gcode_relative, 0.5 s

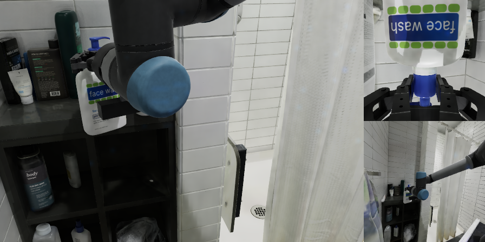R 594 370 450, 99 9 -5, -9 100 0, 28. Camera -4 467 585, 81 -39 -44, -43 -90 0

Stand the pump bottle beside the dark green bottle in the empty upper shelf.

G91 G1 X-1.2 Y-9.1 Z-129.2 A0.0 B0.3 C11.8 S0.1
